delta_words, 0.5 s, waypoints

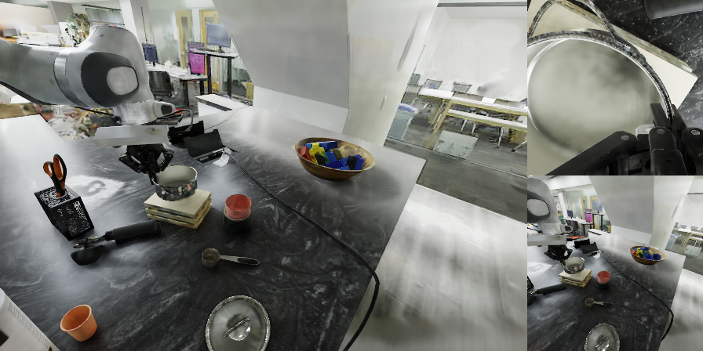R -272 348 500, 5 100 1, -97 5 -23, 5. Camera 474, 5 52 85, 100 -9 0

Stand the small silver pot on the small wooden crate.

R right 1 down 25 near 1 close 5
